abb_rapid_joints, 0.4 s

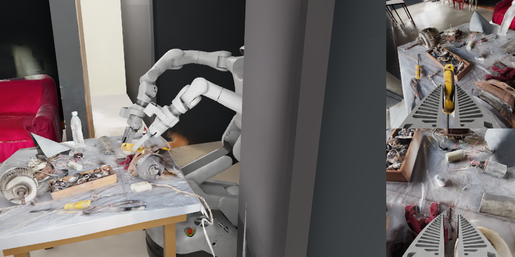R joints 14 -27 -115 -77 138 -35 -40, 427 -72 72, 45 8 -89, 24 -97 3, 32. L joints 39 68 29 -108 -67 68 -7, 410 284 203, 65 -26 -71, -49 -86 -14, 24. Base. Camera 603 1684 800, -29 -89 -34, -95 31 0
T_ROB_R: MoveAbsJ [14.4,-26.8,-115.2,-77.2,138.1,-34.7,-39.5], vmax, fine, tool0;
T_ROB_R: g_MoveTo 32.1;
T_ROB_L: MoveAbsJ [38.6,67.6,28.7,-108.4,-66.7,68.2,-6.7], vmax, fine, tool0;
T_ROB_L: g_MoveTo 23.8;
Set_base [0.0,0.0,0.0];

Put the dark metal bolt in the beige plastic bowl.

T_ROB_R: MoveAbsJ [8.7,-21.8,-114.5,-68.6,141.9,-30.3,-41.8], vmax, fine, tool0;
T_ROB_L: MoveAbsJ [31.7,55.3,31.7,-89.9,-69.5,71.4,8.4], vmax, fine, tool0;
T_ROB_L: g_MoveTo 0.0;
